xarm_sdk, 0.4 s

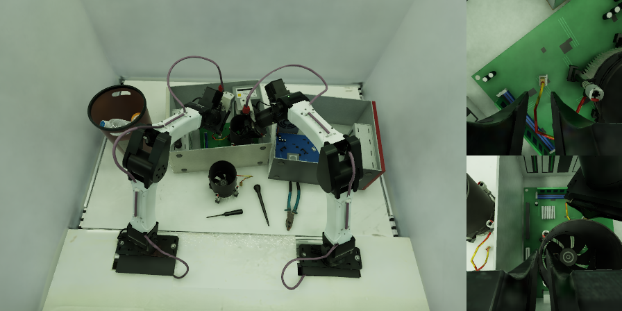R 372 6 163, -14 83 -54, 99 17 1, 9. L 457 106 71, 51 -24 -82, -43 -90 0, 25. Camera -170 11 990, 48 3 -88, 6 -100 0
right.set_servo_cartesian([372.3, 6.4, 162.6, 179.2, -57.4, 100.4])
right.set_gripper_position(82)
left.set_servo_cartesian([457.2, 106.1, 71.0, 180.0, -34.6, -25.3])
left.set_gripper_position(243)

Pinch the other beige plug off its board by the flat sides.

right.set_servo_cartesian([373.9, 0.7, 194.7, 178.9, -57.0, 100.6])
right.set_gripper_position(0)
left.set_gripper_position(248)
